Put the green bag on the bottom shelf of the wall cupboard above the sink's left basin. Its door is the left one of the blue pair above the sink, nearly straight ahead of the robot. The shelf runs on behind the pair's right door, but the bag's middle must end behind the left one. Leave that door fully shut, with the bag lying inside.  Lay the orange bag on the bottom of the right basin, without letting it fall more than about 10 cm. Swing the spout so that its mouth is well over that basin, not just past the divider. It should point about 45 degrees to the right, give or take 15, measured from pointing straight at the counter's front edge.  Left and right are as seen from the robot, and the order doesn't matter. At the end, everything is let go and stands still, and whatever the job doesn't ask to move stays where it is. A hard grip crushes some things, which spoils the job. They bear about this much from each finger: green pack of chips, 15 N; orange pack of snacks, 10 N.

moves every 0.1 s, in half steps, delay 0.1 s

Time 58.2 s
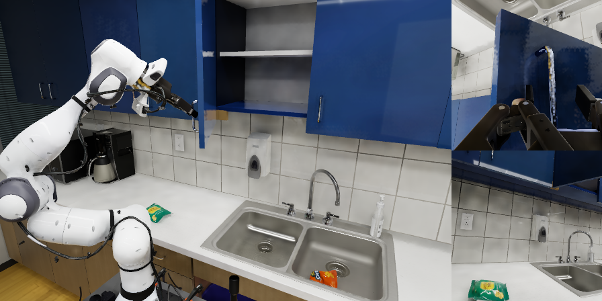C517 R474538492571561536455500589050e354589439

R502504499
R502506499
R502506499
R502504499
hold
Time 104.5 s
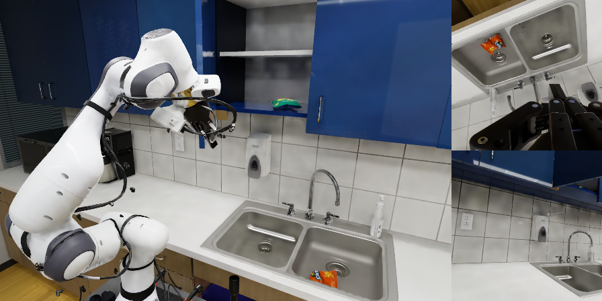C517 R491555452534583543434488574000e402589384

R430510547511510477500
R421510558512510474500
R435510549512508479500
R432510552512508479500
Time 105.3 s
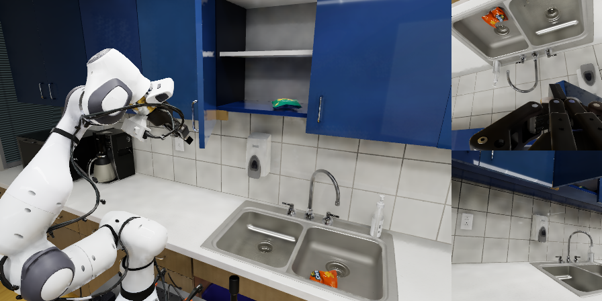C517 R472555465554571545437499578000e389604382

R466512578509506490500
R473510597510506492500
R482510579507504495500
R514508569506504498500
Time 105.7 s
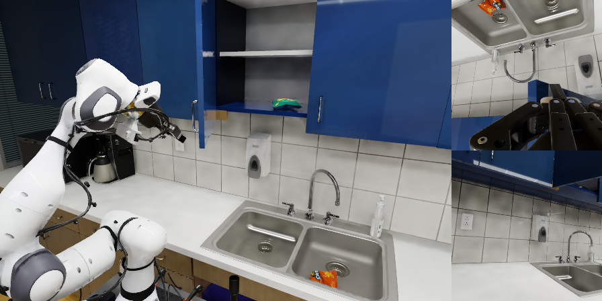C517 R466557475560566545439502579000e384607384

R546504562506502500500
R564500560507500502500
R584500544
R601498525504502501500
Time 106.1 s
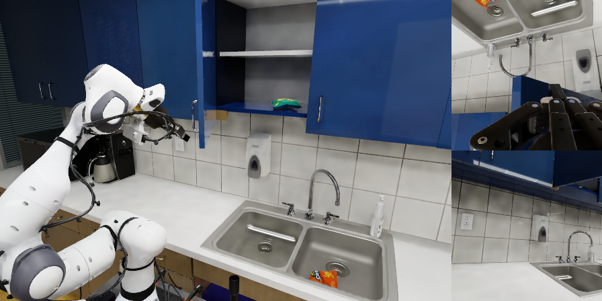C517 R470558483561564547438501578000e384605385

R606496511
R609494508503500497500
R613494506504498494500
R612494509504496492500
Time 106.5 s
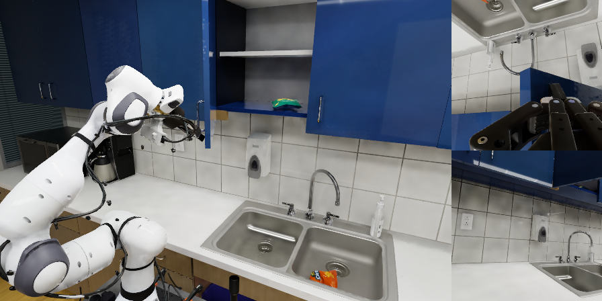C517 R483558484561563549438499578000e387600385

R611496513504494492500
R609496518504494492500
R606494522504494492500
R607494525504494492500
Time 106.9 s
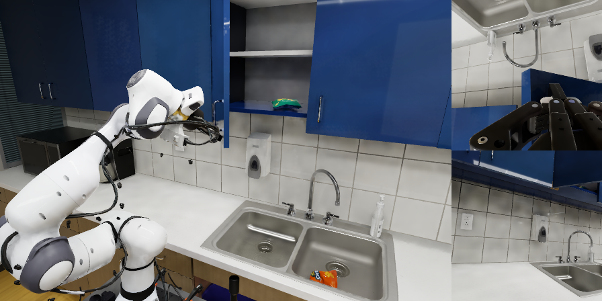C517 R498558485561559552436499577000e392596385

R608494527505494492500
R608492527505494492500
R609490531505494492500
R610488533504494494500
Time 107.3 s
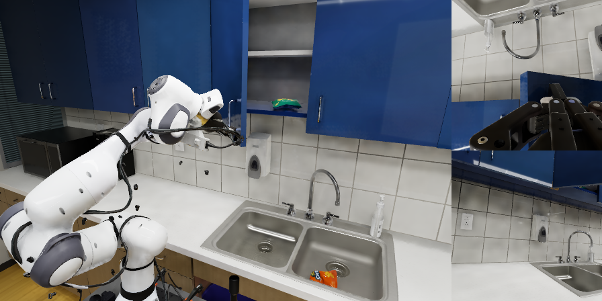C517 R512559488561556556433499574000e398590385

R608486534504496494500
R609484537504496492500
R610484541504496492500
R609484542504496492500
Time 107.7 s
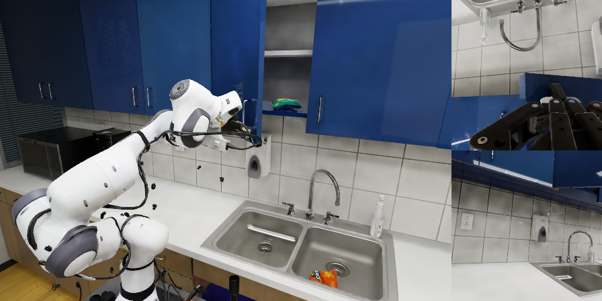C517 R525559493561553560430499572000e407584386

R608484546505496492500
R609484548505498492500
R606484547505498492500
R606484551505498492500
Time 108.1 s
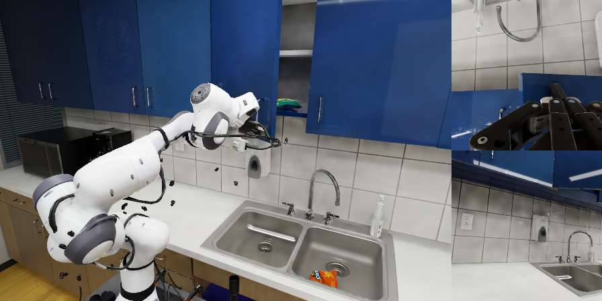C517 R538559500560549563428498569000e417578389

R604484554505498492500
R603484555505498490500
R601482557505498490500
R600482560505498490500
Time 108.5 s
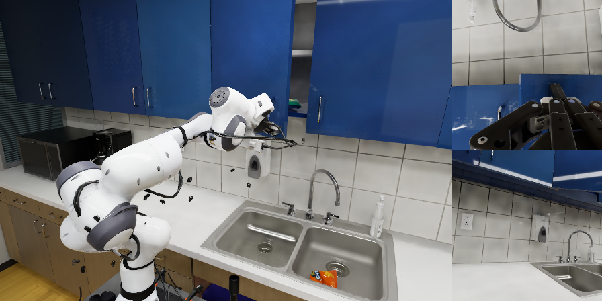C517 R550559509559546567426498567000e428572394

R598482558505498492500
R595482564505498492500
R591482565505500492500
R586480563505500492500
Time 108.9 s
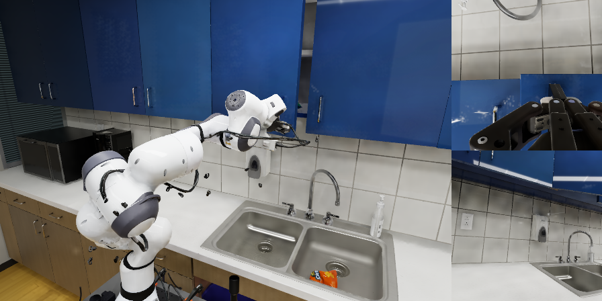C517 R560559518558542570423499564000e439568400

R571480543504502494500
R562480537504502494500
R555478529506502494500
R551480524507502495500
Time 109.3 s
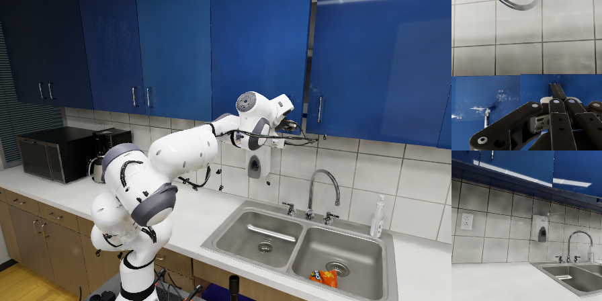C517 R568559527557540571422500563000e448566407

R546482522507502495500
R542482517505502496500
R538482512505502496500
R535482509505502496500
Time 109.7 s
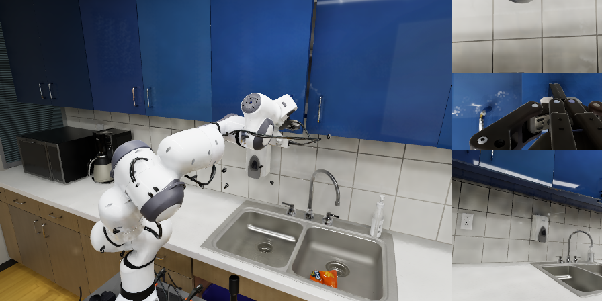C517 R571559532557539573421500562000e452565410

R534482507505502496500
R534482507506504498500
R534482507506504498500
R530482502504504499500
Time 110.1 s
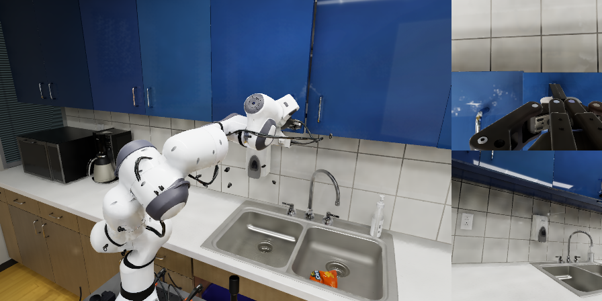C517 R573559534556538573421500561000e454565412

R526482497
R523482494503504497500
R522484490503504497500
R522486490
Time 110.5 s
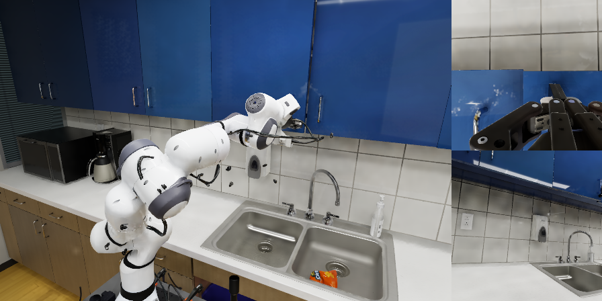C517 R574558535557537574421500561000e455565413

R518488491
R511492496
R506496500
hold
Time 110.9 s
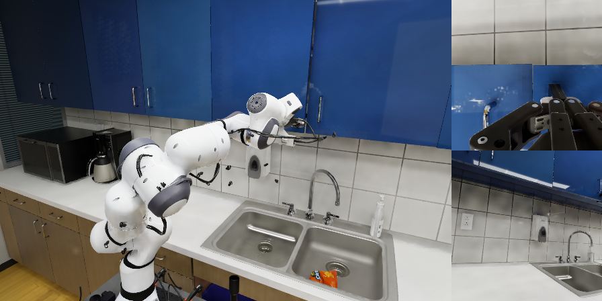C517 R576557534558536573422500562000e455564414

hold
hold
R501502504
R503500509
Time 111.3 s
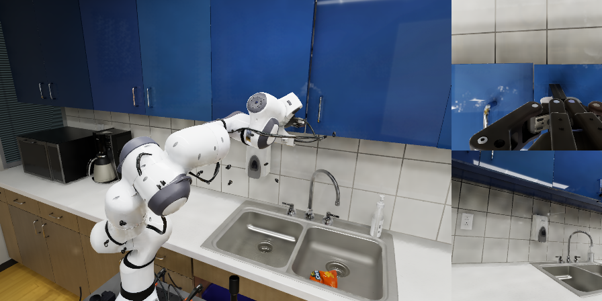C517 R577557534558536573422500563000e455564415

R504500511
R505500515
R508500516
R507500512
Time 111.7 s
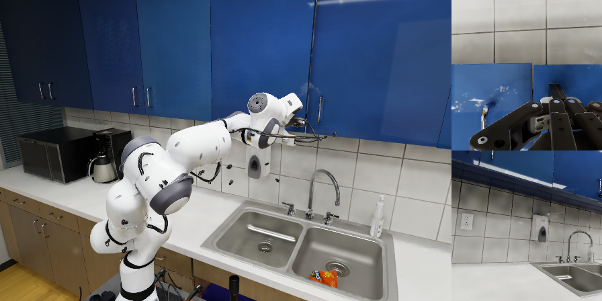C517 R578557536558536573422500562000e456564416

R507500514
R509500514
R509500512
R509500514502498499500
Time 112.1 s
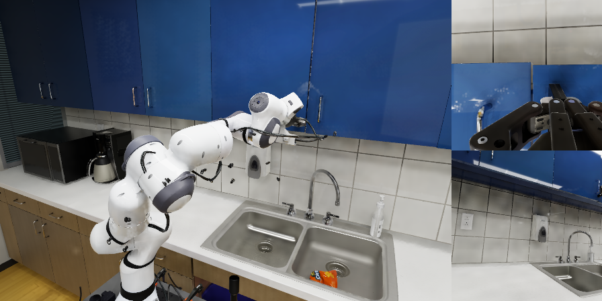C517 R579557538558536573422500562000e457563418

R509500514
R507500512
R508500516
R508500523
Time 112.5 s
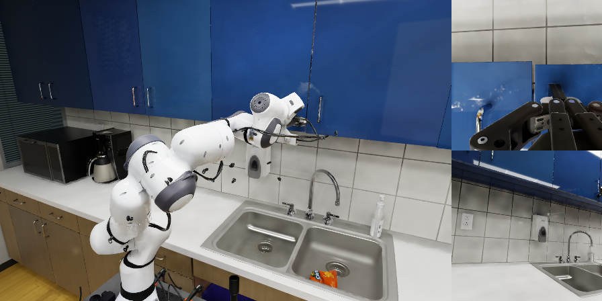C517 R580557539558535573422500562000e458563418

R500500500500500500500
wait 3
R486498473
R470494447
R464492434
R449490418500498500540
R443492418499496503540
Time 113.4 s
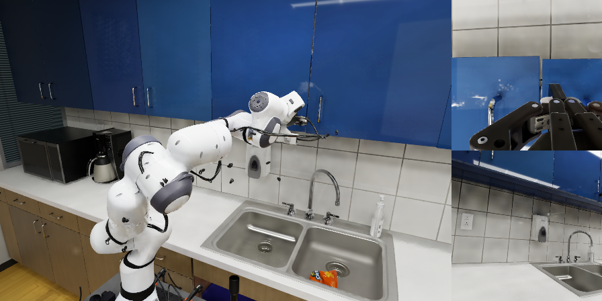C517 R579554533560534572423501564002e455563416

R440494422499494503539
R447498442499494503530
R451500452498494501540
R452502460498494501540
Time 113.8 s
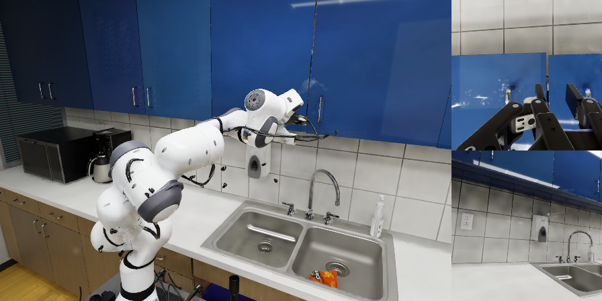C517 R575552524560534572423499564034e450565409

R454502461497494499540
R457500462496496499540
R459502464496496499532
R463502467496496499523
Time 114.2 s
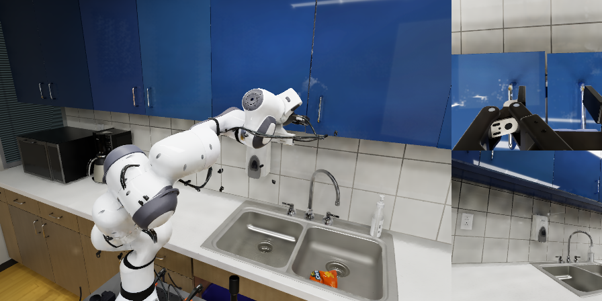C517 R572551520559534573423499563069e448567405

R463504469496496499515
R464504470496496499506
R464504470
R467504474
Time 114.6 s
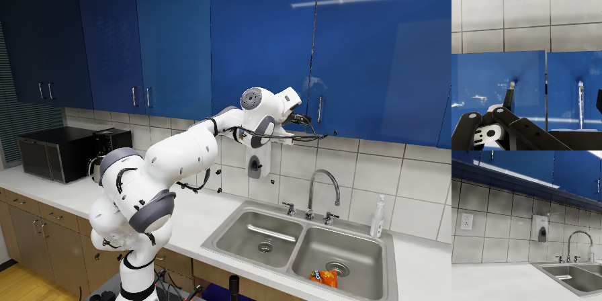C517 R571550517559534573422499563088e446568403

R471506479
R472508482
R474510486
R474510488
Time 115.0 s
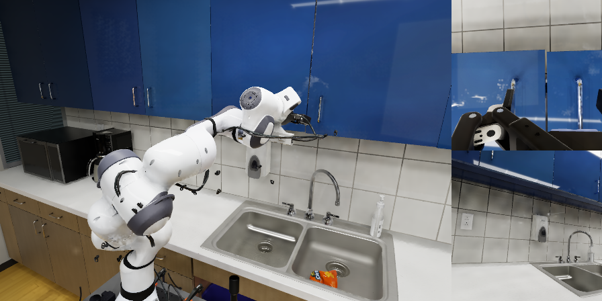C517 R570549516559534574422499563088e446569402

R474508488
R478506487
R483504489
R492504495
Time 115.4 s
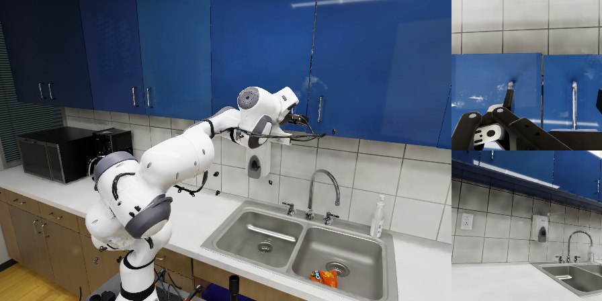C517 R568550515558535573421501562088e445570400

hold
R501502504
R504500505
R504498505
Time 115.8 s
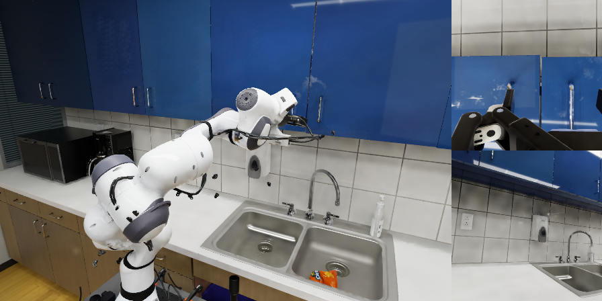C517 R566551514558535574421501561088e444571399

R505496502
R505496502
R505496502
R505496502
R505496502
R505496502
R505496502
R505496502
R504498501
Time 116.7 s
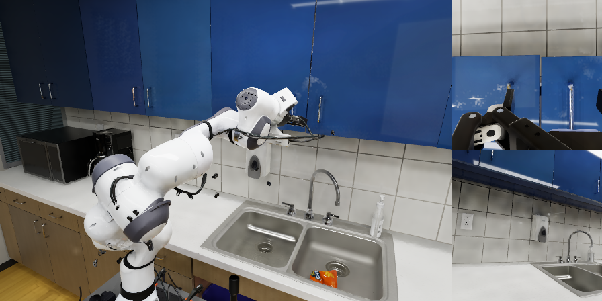C517 R566551514558535574421500562088e444571399

hold
hold
hold
hold
